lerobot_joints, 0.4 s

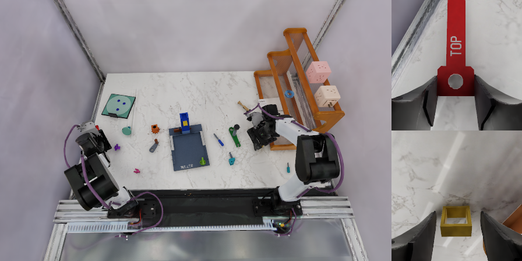R joints 4 94 53 -36 -5 -22, 285 -276 19, 23 12 -97, 47 -89 0, 52. L joints 35 81 23 28 8 5, 298 488 42, 77 37 -52, 44 -90 0, 41. Camera -167 28 953, 50 0 -87, -1 -100 -1
{"right_j1.pos": 4.0, "right_j2.pos": 93.7, "right_j3.pos": 52.7, "right_j4.pos": -35.9, "right_j5.pos": -5.0, "right_j6.pos": -22.3, "right_grip.pos": 61, "left_j1.pos": 35.0, "left_j2.pos": 81.4, "left_j3.pos": 22.8, "left_j4.pos": 27.6, "left_j5.pos": 7.9, "left_j6.pos": 5.2, "left_grip.pos": 48}

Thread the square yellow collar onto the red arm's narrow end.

{"right_j1.pos": 4.2, "right_j2.pos": 93.4, "right_j3.pos": 52.9, "right_j4.pos": -36.4, "right_j5.pos": -4.8, "right_j6.pos": -22.3, "right_grip.pos": 0, "left_j1.pos": 35.0, "left_j2.pos": 81.4, "left_j3.pos": 22.8, "left_j4.pos": 27.6, "left_j5.pos": 7.9, "left_j6.pos": 5.2, "left_grip.pos": 0}
